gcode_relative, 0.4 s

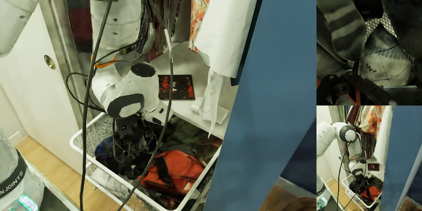R 431 -57 -145, 4 1 -100, 56 83 3, 83. Camera -28 -469 653, 56 44 -70, 62 -78 0

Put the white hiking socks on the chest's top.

G91 G1 X1.3 Y-0.1 Z-12.9 A0.0 B0.0 C0.0 S82.7
